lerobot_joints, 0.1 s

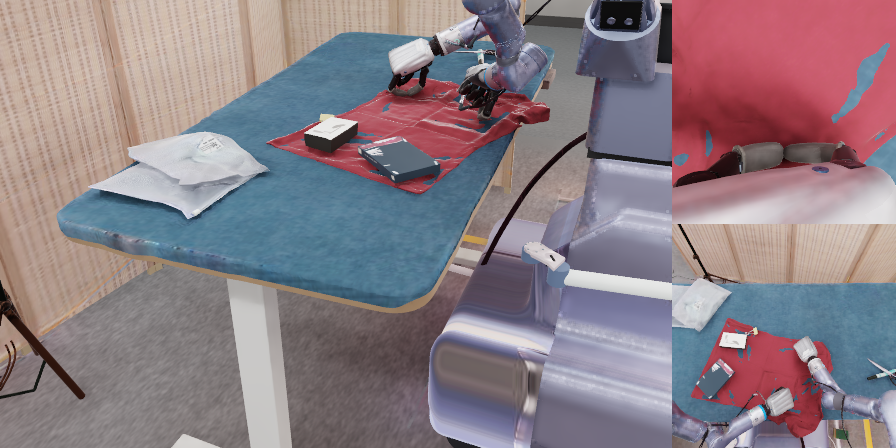R joints 61 -100 7 -69 -37 46 -56, 477 -119 4, 2 0 -100, 84 54 1, 0, tips -4 104 106, -20 113 136, -22 84 85, -39 81 76, -54 84 60. L joints -62 -105 7 -93 61 56 69, 262 -20 5, 2 -3 -100, 34 -94 3, 0, tips 0 103 105, 21 114 136, 26 84 89, 39 86 72, 55 88 60. Camera -68 1408 565, 39 -78 -50, -90 -43 -4
{"right_j1.pos": 61.3, "right_j2.pos": -100.1, "right_j3.pos": 6.9, "right_j4.pos": -68.6, "right_j5.pos": -37.2, "right_j6.pos": 45.7, "right_j7.pos": -56.0, "right_grip.pos": 0, "right_thumb_x.pos": -3.6, "right_thumb_y.pos": 104.2, "right_thumb_z.pos": 106.2, "right_index_x.pos": -19.5, "right_index_y.pos": 113.1, "right_index_z.pos": 135.9, "right_middle_x.pos": -21.9, "right_middle_y.pos": 83.8, "right_middle_z.pos": 84.8, "right_ring_x.pos": -39.2, "right_ring_y.pos": 81.4, "right_ring_z.pos": 76.3, "right_little_x.pos": -54.4, "right_little_y.pos": 83.9, "right_little_z.pos": 60.2, "left_j1.pos": -62.2, "left_j2.pos": -104.9, "left_j3.pos": 7.4, "left_j4.pos": -93.4, "left_j5.pos": 61.0, "left_j6.pos": 56.2, "left_j7.pos": 68.7, "left_grip.pos": 0, "left_thumb_x.pos": 0.1, "left_thumb_y.pos": 103.3, "left_thumb_z.pos": 105.5, "left_index_x.pos": 20.8, "left_index_y.pos": 114.2, "left_index_z.pos": 135.5, "left_middle_x.pos": 25.5, "left_middle_y.pos": 83.8, "left_middle_z.pos": 88.7, "left_ring_x.pos": 38.8, "left_ring_y.pos": 86.2, "left_ring_z.pos": 71.8, "left_little_x.pos": 55.3, "left_little_y.pos": 87.6, "left_little_z.pos": 60.4}

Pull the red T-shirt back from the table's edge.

{"right_j1.pos": 62.6, "right_j2.pos": -100.9, "right_j3.pos": 7.4, "right_j4.pos": -67.4, "right_j5.pos": -36.1, "right_j6.pos": 44.2, "right_j7.pos": -56.1, "right_grip.pos": 0, "right_thumb_x.pos": -3.8, "right_thumb_y.pos": 104.1, "right_thumb_z.pos": 106.9, "right_index_x.pos": -19.5, "right_index_y.pos": 112.9, "right_index_z.pos": 135.8, "right_middle_x.pos": -21.9, "right_middle_y.pos": 83.8, "right_middle_z.pos": 84.8, "right_ring_x.pos": -39.2, "right_ring_y.pos": 81.4, "right_ring_z.pos": 76.3, "right_little_x.pos": -54.4, "right_little_y.pos": 83.9, "right_little_z.pos": 60.2, "left_j1.pos": -62.5, "left_j2.pos": -104.7, "left_j3.pos": 8.1, "left_j4.pos": -92.9, "left_j5.pos": 61.3, "left_j6.pos": 54.7, "left_j7.pos": 67.6, "left_grip.pos": 0, "left_thumb_x.pos": 0.2, "left_thumb_y.pos": 103.3, "left_thumb_z.pos": 105.8, "left_index_x.pos": 20.8, "left_index_y.pos": 113.7, "left_index_z.pos": 135.3, "left_middle_x.pos": 25.5, "left_middle_y.pos": 83.8, "left_middle_z.pos": 88.7, "left_ring_x.pos": 38.8, "left_ring_y.pos": 86.2, "left_ring_z.pos": 71.8, "left_little_x.pos": 55.2, "left_little_y.pos": 87.6, "left_little_z.pos": 60.4}
